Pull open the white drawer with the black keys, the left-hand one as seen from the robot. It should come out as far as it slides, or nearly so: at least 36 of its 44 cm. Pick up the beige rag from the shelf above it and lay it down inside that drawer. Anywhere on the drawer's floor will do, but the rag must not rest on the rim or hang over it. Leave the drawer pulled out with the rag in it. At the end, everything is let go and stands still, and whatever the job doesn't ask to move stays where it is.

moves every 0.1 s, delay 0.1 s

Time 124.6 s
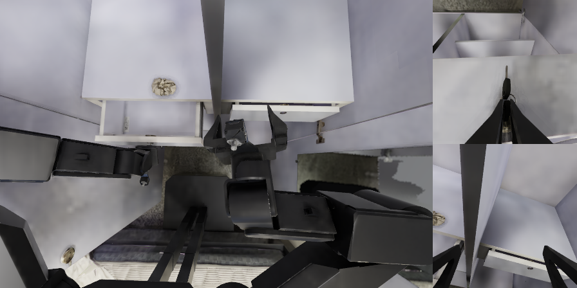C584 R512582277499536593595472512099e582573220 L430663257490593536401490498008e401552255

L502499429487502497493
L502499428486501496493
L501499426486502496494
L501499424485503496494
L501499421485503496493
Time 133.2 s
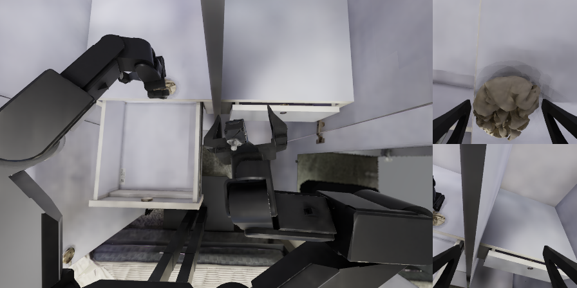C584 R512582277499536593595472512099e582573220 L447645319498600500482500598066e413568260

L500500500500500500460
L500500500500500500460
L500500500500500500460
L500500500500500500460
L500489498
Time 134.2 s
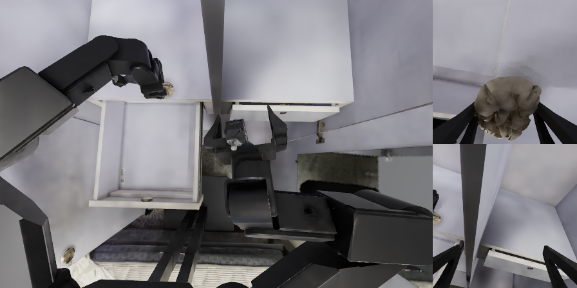C584 R512582277499536593595472512099e582573220 L447635310497600502478498598063e406557257

L506508423496505502490
L502517424496505503490
L499536443498504501490
L497550459
L494562475498500499490
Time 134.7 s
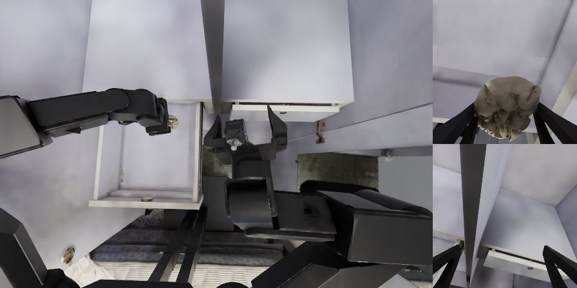C584 R512582277499536593595472512099e582573220 L450648283497600502482497598063e400551254

L493571483498500499490
L495565490
L497557494499500500490e516537511
L499542501e516527507
L496532505
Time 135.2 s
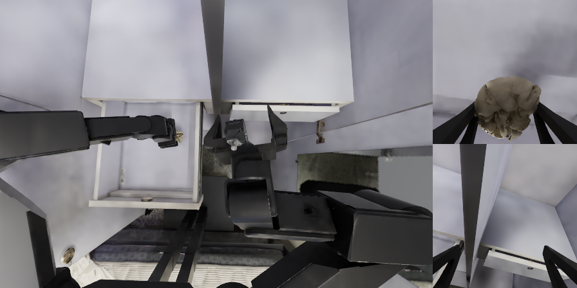C584 R512582277499536593595472512099e582573220 L448679276498600500484500599063e403568260

L497522506
L498519505
L499509505
L499503505
L499499505
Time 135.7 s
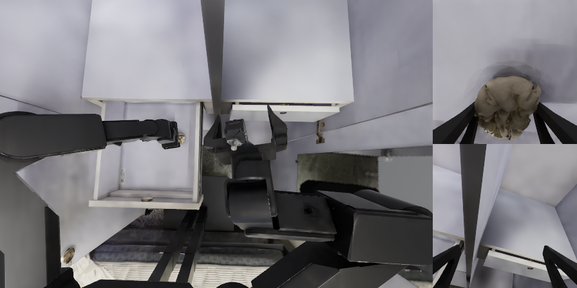C584 R512582277499536593595472512099e582573220 L448686277498600500483500599063e406575261

L499499505
L499499504
L499499504
L500499502
L500499502
hold
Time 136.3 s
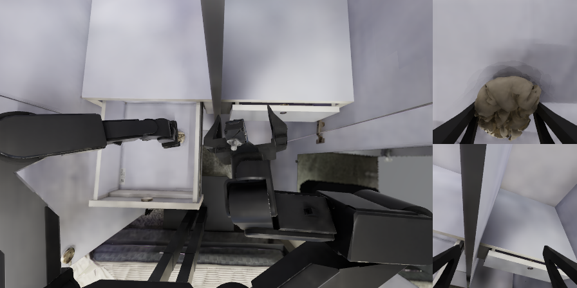C584 R512582277499536593595472512099e582573220 L448686278498600500482499598063e406574261

hold
L500489501501500499531
L500479500501500499531
L501465498500500500527
L500458496500500500508
L502448492
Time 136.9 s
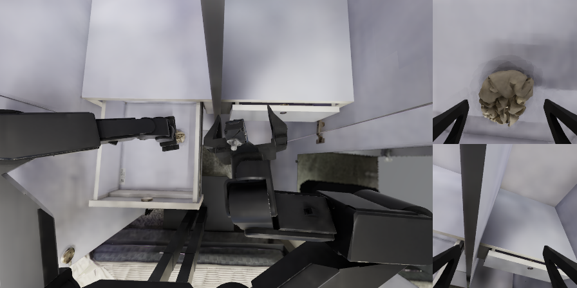C584 R512582277499536593595472512099e582573220 L447677278496600502483497599092e405566259

L502442485499500500500
L502441484e488452483
L504445484500501500500
L501459486
L502470489
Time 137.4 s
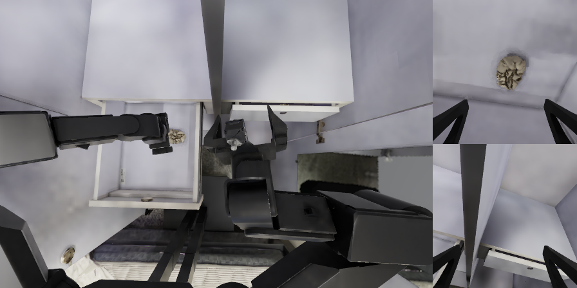C584 R512582277499536593595472512099e582573220 L447652273494600502483497598092e401549254

L501485491e485495496
L501491495e487501499
L502496496
L501500495
L501500495
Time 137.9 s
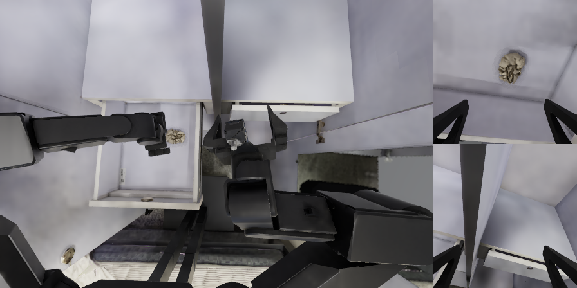C584 R512582277499536593595472512099e582573220 L447648273494600502482497598092e398545252

L501500495
L500501496
L500501498
hold
hold
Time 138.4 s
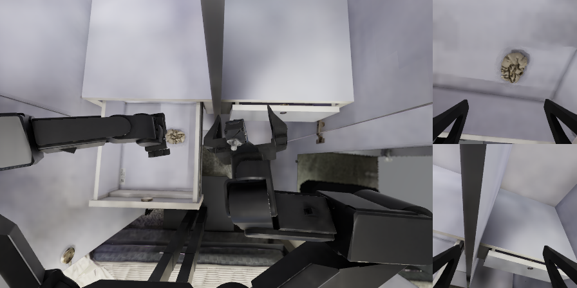C584 R512582277499536593595472512099e582573220 L448648271495600501483498598092e397545252

hold
hold
hold
hold
hold
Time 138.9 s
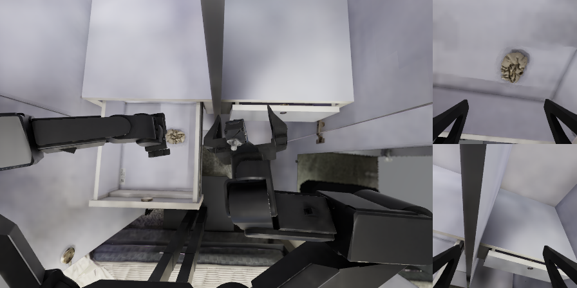C584 R512582277499536593595472512099e582573220 L448648271495600501483498598092e397546252

hold
hold
hold
hold
hold
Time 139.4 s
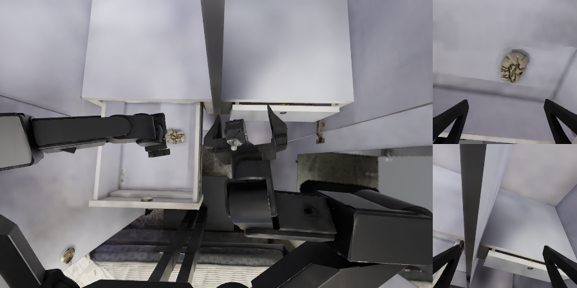C584 R512582277499536593595472512099e582573220 L448648271495600501483498598092e397546252

done
